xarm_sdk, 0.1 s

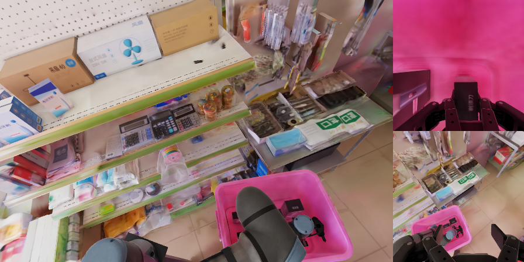R 375 -359 135, 50 0 -87, 1 -100 0, 88. L 351 -306 -799, 7 -16 -98, -92 -40 0, 35. Camera 79 -16 463, 52 30 -80, 30 -94 -16
right.set_servo_cartesian([375.0, -358.9, 135.5, -180.0, -30.1, 0.4])
right.set_gripper_position(850)
left.set_servo_cartesian([351.2, -306.5, -798.6, -179.9, -10.0, -66.4])
left.set_gripper_position(339)

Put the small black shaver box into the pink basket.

left.set_servo_cartesian([350.2, -306.3, -801.9, -179.9, -10.0, -66.4])
left.set_gripper_position(545)
